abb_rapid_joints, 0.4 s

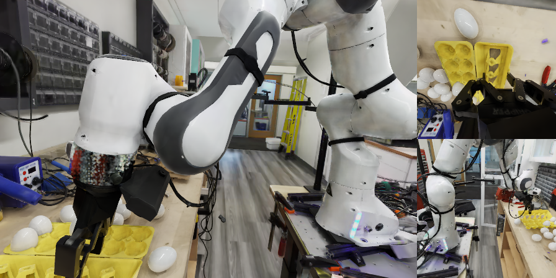R joints 28 29 -2 -114 -9 155 29, 599 284 75, 21 2 -98, -8 100 0, 64. Camera 391 575 366, 4 -98 -20, -100 -5 6
MoveAbsJ [27.5,28.6,-1.7,-113.7,-9.4,154.8,29.3], vmax, fine, tool0;
g_MoveTo 63.7;

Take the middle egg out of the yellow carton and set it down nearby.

MoveAbsJ [27.5,26.6,-1.7,-116.5,-9.5,155.3,29.4], vmax, fine, tool0;
